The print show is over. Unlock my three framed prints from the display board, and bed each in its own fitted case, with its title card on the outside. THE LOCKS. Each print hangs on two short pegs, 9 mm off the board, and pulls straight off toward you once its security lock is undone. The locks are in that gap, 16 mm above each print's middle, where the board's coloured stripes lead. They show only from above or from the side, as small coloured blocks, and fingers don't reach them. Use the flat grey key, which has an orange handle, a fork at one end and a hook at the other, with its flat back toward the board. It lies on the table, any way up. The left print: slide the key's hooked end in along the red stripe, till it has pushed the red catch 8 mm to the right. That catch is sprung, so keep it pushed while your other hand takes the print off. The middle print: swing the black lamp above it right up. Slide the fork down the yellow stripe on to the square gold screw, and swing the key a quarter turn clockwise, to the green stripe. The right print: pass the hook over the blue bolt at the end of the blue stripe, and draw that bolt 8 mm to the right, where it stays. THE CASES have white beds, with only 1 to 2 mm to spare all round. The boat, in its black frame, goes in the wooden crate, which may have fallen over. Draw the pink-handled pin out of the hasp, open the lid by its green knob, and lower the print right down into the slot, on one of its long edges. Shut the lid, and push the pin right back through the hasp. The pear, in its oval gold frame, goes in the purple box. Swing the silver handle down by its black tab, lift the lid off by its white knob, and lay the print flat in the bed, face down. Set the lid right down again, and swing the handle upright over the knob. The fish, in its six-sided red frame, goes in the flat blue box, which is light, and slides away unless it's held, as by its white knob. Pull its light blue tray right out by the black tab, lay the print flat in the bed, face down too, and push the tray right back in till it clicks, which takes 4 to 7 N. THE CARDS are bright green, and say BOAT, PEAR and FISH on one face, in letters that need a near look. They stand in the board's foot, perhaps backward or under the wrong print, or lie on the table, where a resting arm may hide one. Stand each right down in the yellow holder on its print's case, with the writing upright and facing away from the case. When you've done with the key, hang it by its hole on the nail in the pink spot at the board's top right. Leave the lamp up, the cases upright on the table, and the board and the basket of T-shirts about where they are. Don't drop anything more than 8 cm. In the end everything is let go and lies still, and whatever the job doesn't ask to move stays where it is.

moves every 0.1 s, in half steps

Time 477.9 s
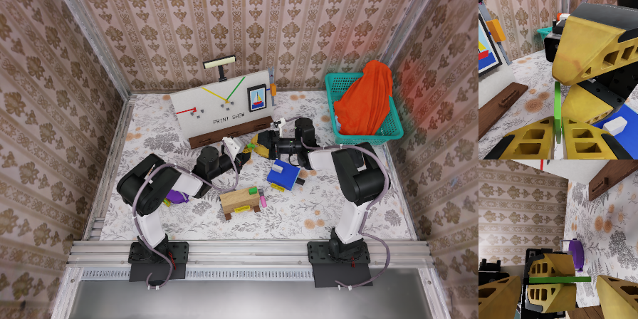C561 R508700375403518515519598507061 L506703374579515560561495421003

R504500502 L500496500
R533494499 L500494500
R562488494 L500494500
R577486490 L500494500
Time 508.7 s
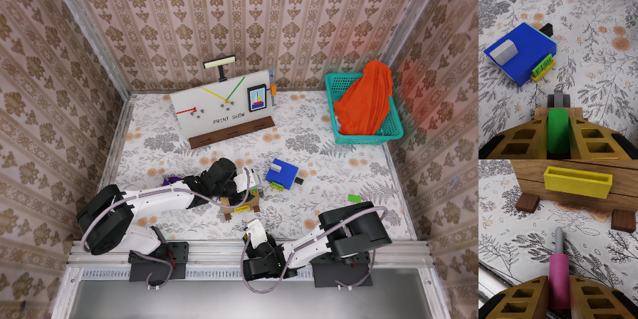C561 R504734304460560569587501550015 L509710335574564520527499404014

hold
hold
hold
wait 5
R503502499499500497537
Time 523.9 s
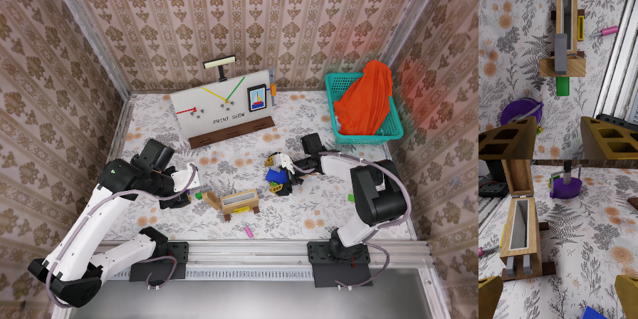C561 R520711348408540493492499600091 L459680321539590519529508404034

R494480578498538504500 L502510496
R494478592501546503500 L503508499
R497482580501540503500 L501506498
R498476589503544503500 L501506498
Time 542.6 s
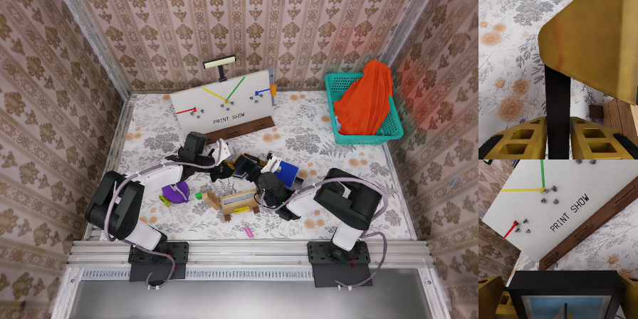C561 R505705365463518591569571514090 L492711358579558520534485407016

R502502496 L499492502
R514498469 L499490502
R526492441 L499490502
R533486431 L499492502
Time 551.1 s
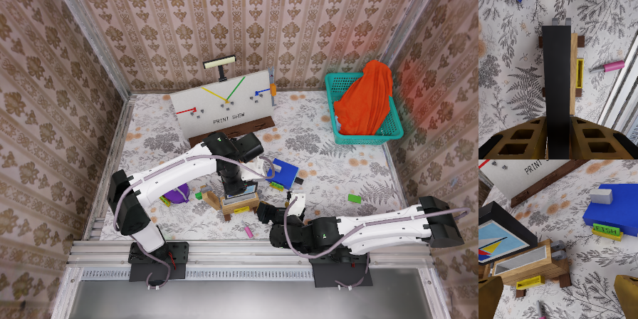C561 R524704321465550579589544511090 L494694331511599504527501404016

L491508491496500505490
L491514491496500505490
L492516492
L495518496
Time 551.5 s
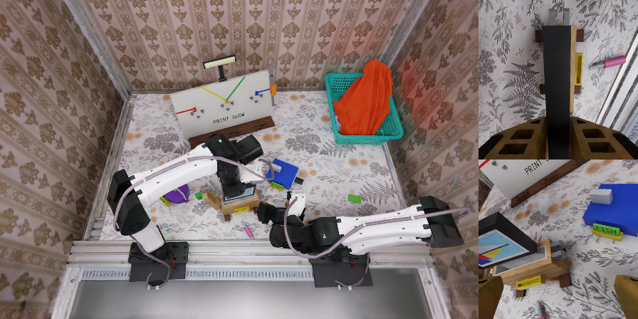C561 R524704321465550579589544511090 L493696330508600502527500404016

L499514497
L504506500
L504502502
hold
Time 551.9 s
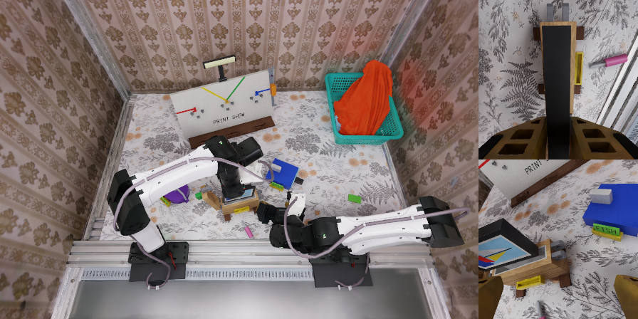C561 R524704321465550579589544511090 L493698330508600502527500404016

hold
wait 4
L503504499
L503508499
L503510499
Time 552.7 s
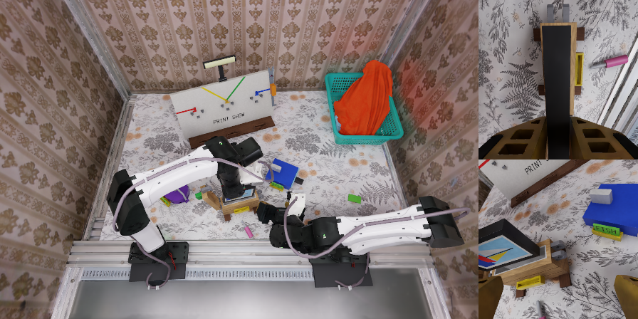C561 R524704321465550579589544511090 L493698330508600502527500404016

L502512501
L504512502
L504512502
L508510501
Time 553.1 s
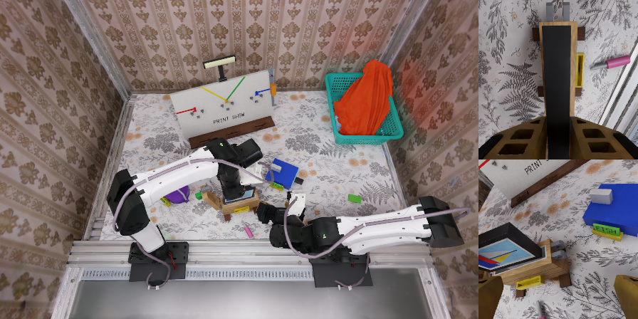C561 R524704321465550579589544511090 L493700330508600502527500404016

L512510503
L512512503
L510518502
L504522502498498499490
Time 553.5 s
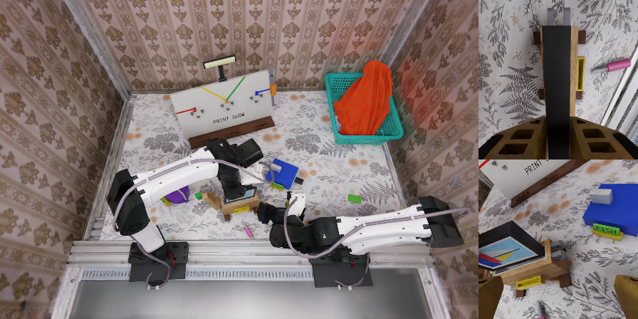C561 R524704321465550579589544511090 L494700330509600503526500404016

L499526502499498497490
L499522502
L498514504500498491490
L499510502501498487490
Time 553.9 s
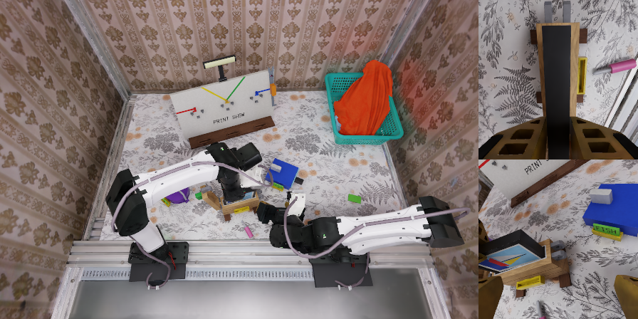C561 R524704321465550579589544511090 L493704330510599503526501404016

L500508500500500489490
L503502503500498491490
L503502503
L503502503
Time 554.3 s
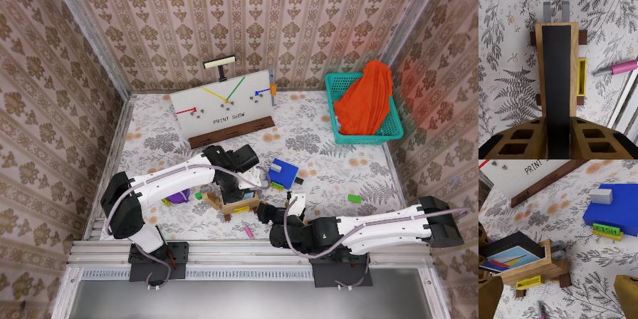C561 R524704321465550579589544511090 L493705330513599505526501403016

hold
hold
hold
hold
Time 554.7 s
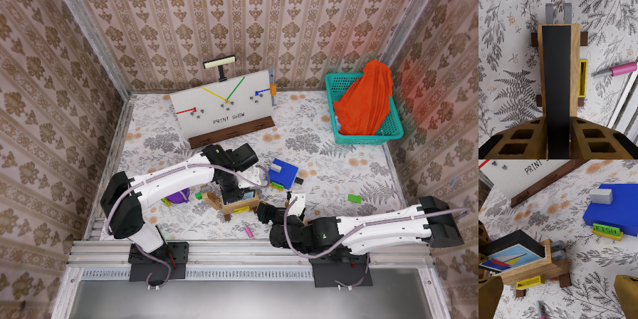C561 R524704321465550579589544511090 L493705330514599504527500404016

hold
hold
hold
L501518498
L501534498
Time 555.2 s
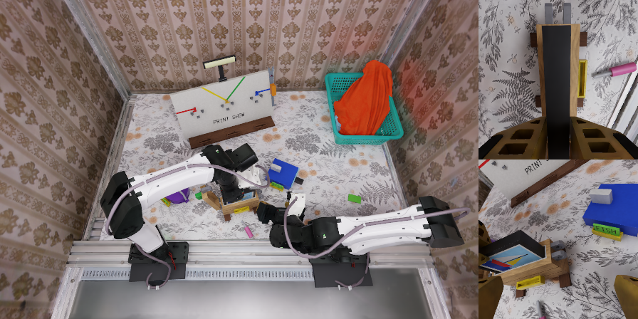C561 R524704321465550579589544511090 L493706330514599503527499404016

L500536500501500498490
L501532503
L501528503
L501526503502500496490
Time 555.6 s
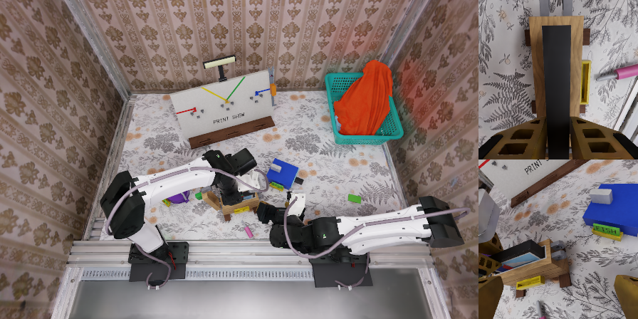C561 R524704321465550579589544511090 L492712330515599503527499404016

L501522503
L501518503
L503516503
L501516503
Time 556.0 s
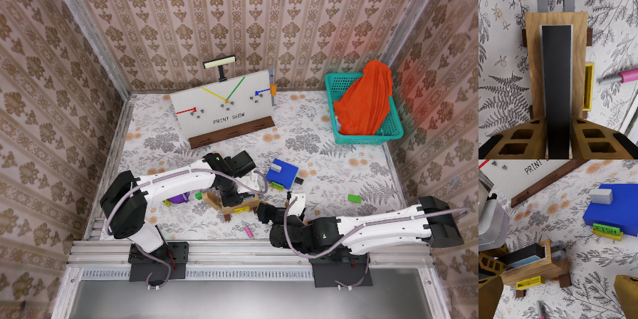C561 R524704321465550579589544511090 L492715330516599503527499404016

L501518503
L501514503
L501508503
L501506503
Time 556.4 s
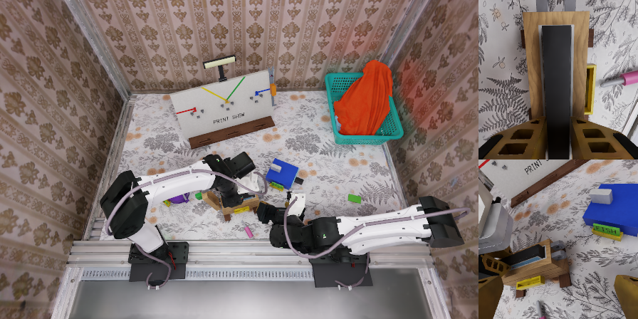C561 R524704321465550579589544511090 L493716330517598504527499404016

L499506502
L499506502
L499506502
L499506502
L499504502
L499504502
L499504502
L499504502
L499504502
L499504502
R486512483508492492460 L499502502499500502520
R473526466516484483460 L499502502499500502520
R465536456523480477472 L499500502499500502516
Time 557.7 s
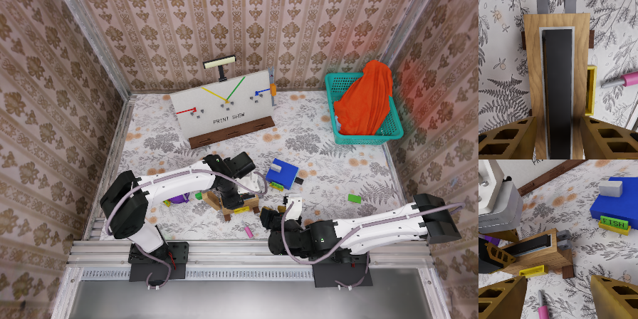C561 R521707316461550577590539520050 L493716330517598504527499404034

R464536458530482476492
R468524468530486483500 L498470499
R470510474529488489500 L498438499
R472504479526492492500 L498414499
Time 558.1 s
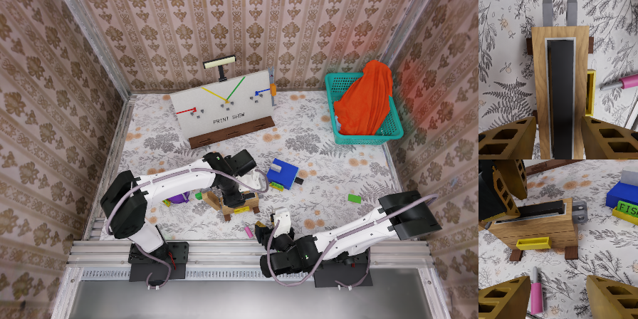C561 R516714309459548578591523534044 L495712331519598505527500404034

R469506475527490488500 L491402490503502493500
R464506473527488488500 L482402477505504485500
R461498474526488492500 L475410472504504482500
R458496472525486493500 L483400470505504474500
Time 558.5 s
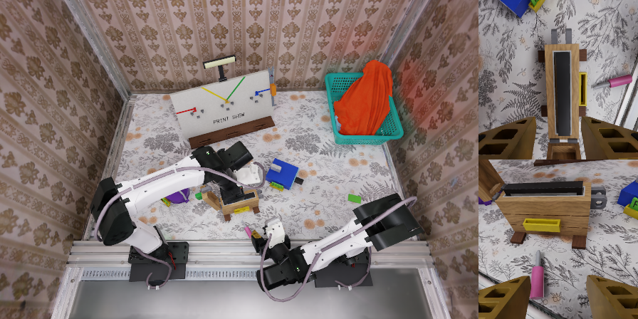C561 R513720304457545578589510543044 L495699331528596510526503403034

R457498470526486492500 L487400470507506470500
R458498471526486492500 L490406474506506472500
R464504486519492496500 L486400472509508471500
R473508508515498500500 L483396475509508469500
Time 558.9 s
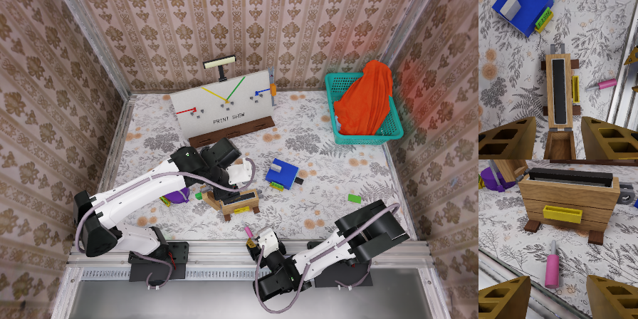C561 R509723299453542578586502551044 L493688329540590514524504403034

R477512518512502503500 L479400473511508470500
R484506517512502503500 L468398473513508471500
R495500517510504502500 L460398471516510474500
R499494513510504502500 L456400472517510477500
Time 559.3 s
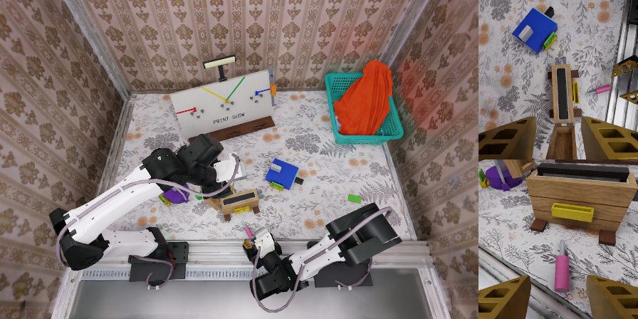C561 R506725299451541577585503552044 L489674327553582521522510403034

R502494514511504500500 L439414475517512486500
R504494515512504499500 L425430478518510495500
R506496516510504498500 L415446480517510501500
R505496513510504498500 L413482479511508509500
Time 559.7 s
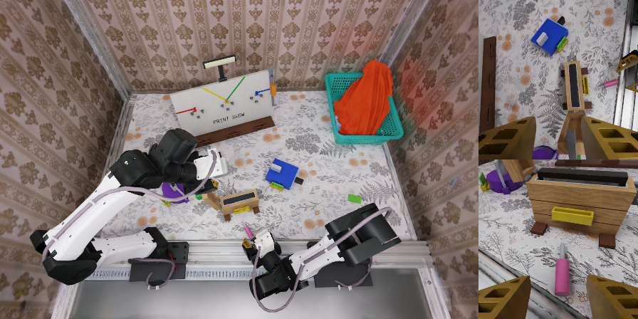C561 R506725300452539578586502552044 L479665327556578529522519404034

R504498511507504499500 L413510479502508516500
R502500505 L416534478495506522500
L430562471483506519500
L442578463476504514500
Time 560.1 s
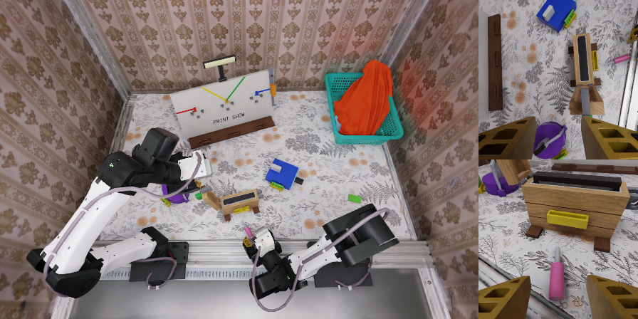C561 R506724301453537580586500551044 L466670329547583529523521405035

L454578460473504508500
L471550461479504502500
L484538462482504496500
L490534463484502493500
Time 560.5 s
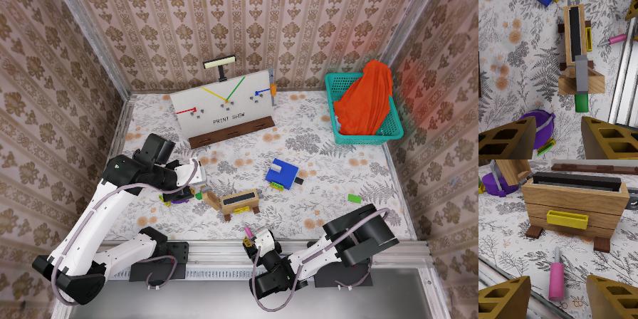C561 R506724301453537580586500551044 L461680326544587521524512404035

L489534465484500491500
L494528469487500490500
L499520473489500491500
L502512477491500490500
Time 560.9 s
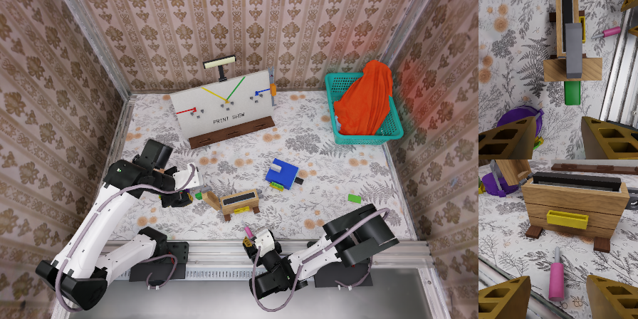C561 R506724301453537580586500551044 L459686324544588516526505404035

L504510480493500490500
L504508482493500490500
L503508484496500489500
L502508486496500489500
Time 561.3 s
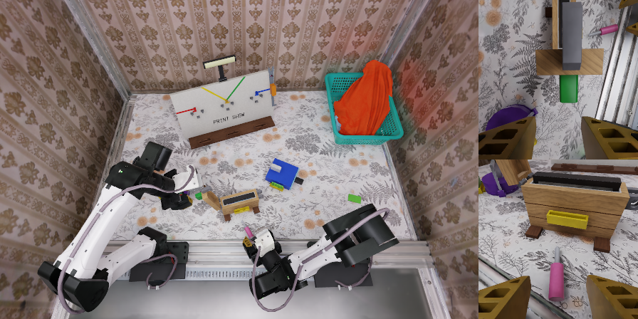C561 R506724301453537580586500551044 L458689323544589514528501404035

L504502486498502490500
L508496488500502491500
L509492489500504491500
L509492489500502491500
